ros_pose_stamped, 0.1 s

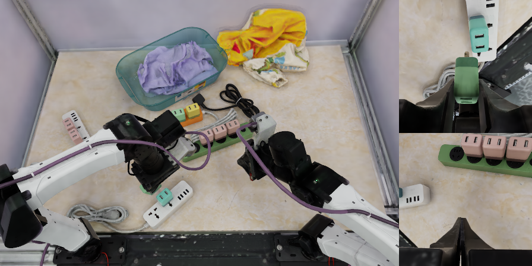R 200 -118 154, 62 59 -52, 55 -80 -26, 0. L 141 122 145, 5 -11 -99, -81 -59 2, 26. Camera -171 -41 951, 50 4 -87, 0 -100 -5
right_pose: {position: {x: 0.1996, y: -0.1178, z: 0.1545}, orientation: {x: -0.849, y: -0.198, z: -0.421, w: 0.250}}
right_gripper: {position: 0.0000}
left_pose: {position: {x: 0.1411, y: 0.1219, z: 0.1447}, orientation: {x: 0.891, y: -0.451, z: 0.046, w: 0.036}}
left_gripper: {position: 0.0262}

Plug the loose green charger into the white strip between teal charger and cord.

right_pose: {position: {x: 0.1996, y: -0.1178, z: 0.1547}, orientation: {x: -0.849, y: -0.198, z: -0.421, w: 0.250}}
left_pose: {position: {x: 0.1083, y: 0.1410, z: 0.1431}, orientation: {x: 0.914, y: -0.403, z: -0.046, w: -0.019}}
left_gripper: {position: 0.0000}
